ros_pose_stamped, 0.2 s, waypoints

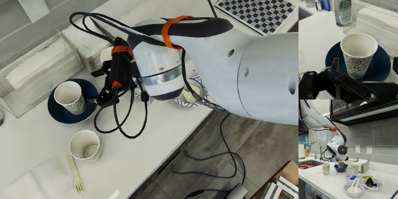R 673 163 151, 56 70 -44, 78 -63 -1, 84. Camera 277 239 759, 36 -28 -89, -62 -79 0
pose: {position: {x: 0.6731, y: 0.1632, z: 0.1506}, orientation: {x: -0.767, y: -0.362, z: -0.477, w: 0.231}}
gripper: {position: 0.0836}

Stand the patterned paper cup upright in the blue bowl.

finished: true
